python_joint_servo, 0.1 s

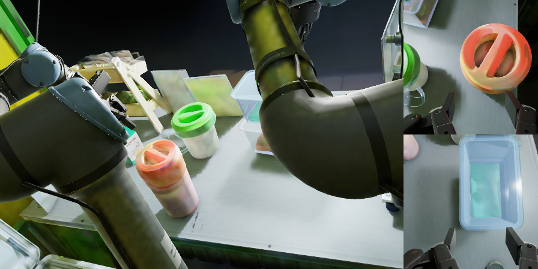R joints -64 -125 -48 -85 107 -56, 729 87 338, 4 34 -94, 99 -12 0, 61. L joints -38 -110 -77 -103 70 135, 513 497 262, 8 -46 -88, -99 -17 0, 60. Camera -100 -229 866, 62 50 -60, 39 -86 -32
right.servo_j([-1.116, -2.186, -0.841, -1.489, 1.869, -0.980])
right.gripper.move(0.061)
left.servo_j([-0.662, -1.927, -1.341, -1.792, 1.216, 2.353])
left.gripper.move(0.060)

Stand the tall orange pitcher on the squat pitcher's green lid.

right.gripper.move(0.060)
left.servo_j([-0.607, -1.869, -1.456, -1.754, 1.208, 2.381])
